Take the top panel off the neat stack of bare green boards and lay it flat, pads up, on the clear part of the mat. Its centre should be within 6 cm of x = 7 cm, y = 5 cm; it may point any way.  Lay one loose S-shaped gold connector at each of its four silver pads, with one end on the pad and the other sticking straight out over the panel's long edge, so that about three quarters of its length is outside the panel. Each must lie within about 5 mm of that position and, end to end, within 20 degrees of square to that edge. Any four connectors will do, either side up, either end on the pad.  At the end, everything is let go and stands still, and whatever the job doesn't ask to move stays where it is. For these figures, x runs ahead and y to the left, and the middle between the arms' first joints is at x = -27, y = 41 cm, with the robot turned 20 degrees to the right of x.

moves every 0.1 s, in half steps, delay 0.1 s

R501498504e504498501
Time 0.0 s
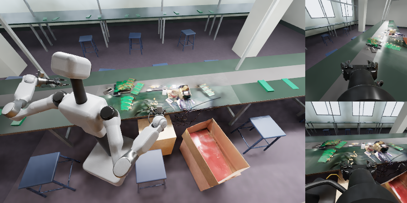C550 R510734427500557582600498502088e454705296 L273732515563556554565500424088e247696387

R505492518502500500500e515496504
R507482535506498497500e532490509
R510474553508498497500e544484514
R510466569510498499500e560480521
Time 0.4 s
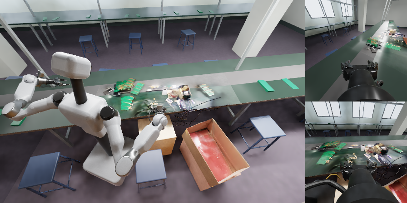C550 R511731432500554584600496502088e459704298 L273732515563556554565500424088e247696387

R508460584512496500500e571476530
R508458596512496500500e581470539
R506456606512498502500e586466548
R497456618513500504500e590464560
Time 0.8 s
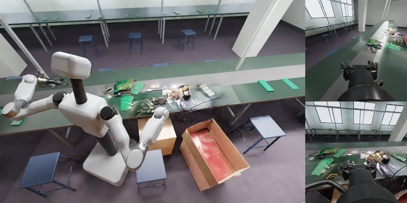C550 R513721451498546589600496504088e474698305 L273732515563556554565500424088e247696387

R490462625511500506500e591462571
R481468630510502511500e591460584
R477476633506504513500e587458596
R465490633502504516500e583458609
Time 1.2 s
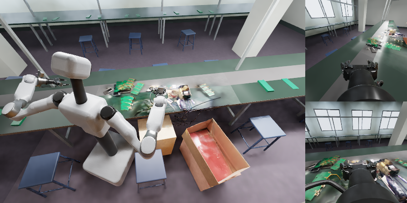C550 R511712478498538593600503501088e493690321 L273732515563556554565500424088e247696387

R459504631498508516500e574460618
R448524625492510517500e563462628
R435538619488510518500e552466636
R427554606482510517500e541470642
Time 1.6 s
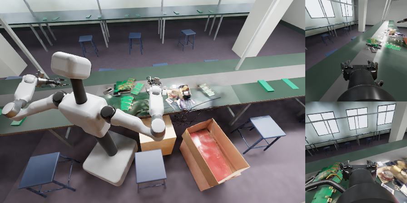C550 R501714506499540592598516494088e507682346 L273732515563556554565500424088e247696387

R418568591476510514500e528470646
R412580576473512512500e513474646
R403592555469512511500e501480643
R400602533465510507500e490484639
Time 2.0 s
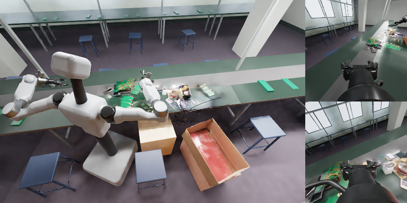C550 R484729523502556583595525481088e512676376 L273732515563556554565500424088e247696387

R399600515464510503500e479488632
R402600496464510499500e470492624
R406592480463506497500e464496612
R414582468465504495500e460498601
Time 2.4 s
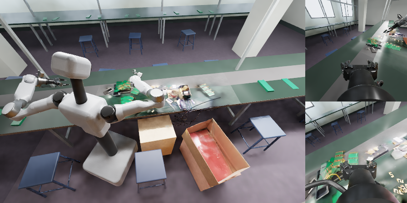C550 R462750525507576564592520467088e508674403 L273732515563556554565500424088e247696387

R426572462467504493500e459500589
R433562457471504492500e459500577
R446548460475502492500e463502562
R458536464479500493500e469502547
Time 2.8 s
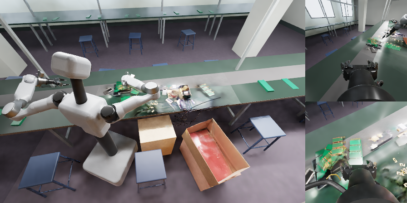C550 R447764516513589544592506461088e500673421 L273732515563556554565500424088e247696387

R472524474485500496500e478502531
R485514484492502497500e487502518
R495508495e493502509
R498504500
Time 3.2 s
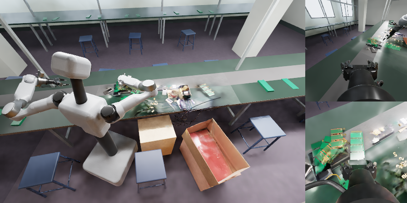C550 R442768511515592536592500461088e496674427 L273732515563556554565500424088e247696387

hold
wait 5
R500504500
R500508502
R501508504
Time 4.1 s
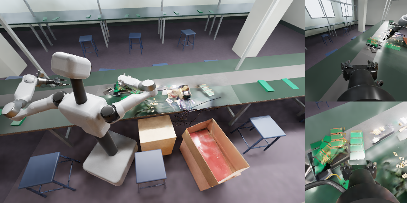C550 R442769511516592535592500460088e495674428 L273732515563556554565500424088e247696387

R501508506
R501508506e504520497
R501508506e504524497
R501506504
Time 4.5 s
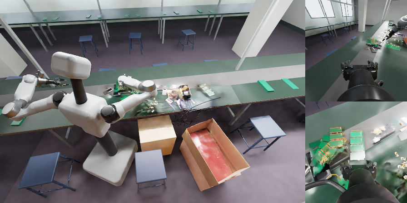C550 R442771512516592535592500461088e495676428 L273732515563556554565500424088e247696387

R505506505
R505506505
R503506506
R503508506
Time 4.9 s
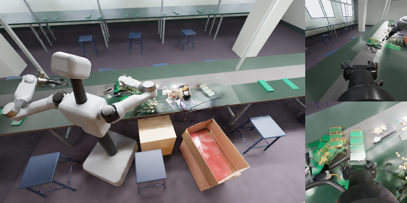C550 R442772513516592535592500460088e495678428 L273732515563556554565500424088e247696387

R501508506
R501506504
R501506504e504516497
R501508504e504516497
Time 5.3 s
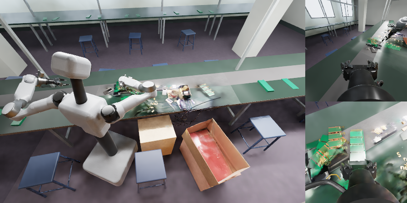C550 R443774514516592535592500460088e495679429 L273732515563556554565500424088e247696387

R500508502
R503506504
R501504504
hold
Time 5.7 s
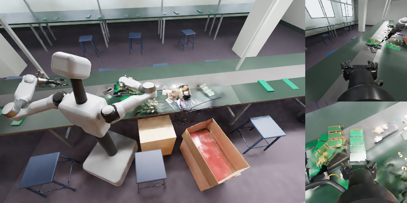C550 R443775514516592535592500460088e495681429 L273732515563556554565500424088e247696387

hold
hold
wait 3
R500500500500498500481
R500500500500498500481
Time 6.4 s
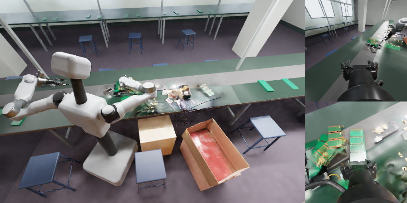C550 R443776514515592536592500461085e495681429 L273732515563556554565500424088e247696387

R502500500500500500486
R502500500500500500491
R502486500500500500491
R502472500500500500491
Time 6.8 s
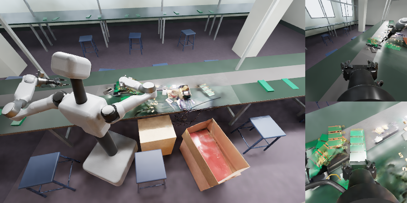C550 R443775514515592535592500461079e495681429 L273732515563556554565500424088e247696387

R494454485
R485444470
R487464480
R493486495
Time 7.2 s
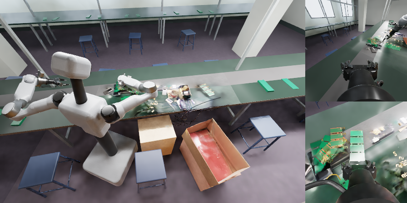C550 R441768510515592535592500461079e496678427 L273732515563556554565500424088e247696387

hold
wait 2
R504498499e502496498
R510500501504498497490e503488493
R518502499505492493490e505474491
